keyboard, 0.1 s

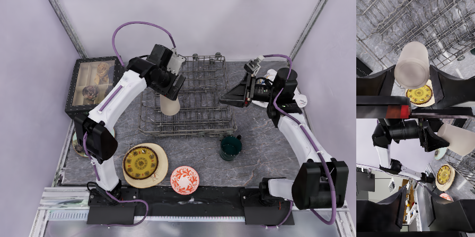R 132 623 437, -97 2 23, 10 94 33, 35. L -66 728 541, 31 85 42, 80 0 -59, 68. Camera 950, -3 87 50, 100 4 0

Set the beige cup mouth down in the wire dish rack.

L> d1 f12 w1 j1 x41
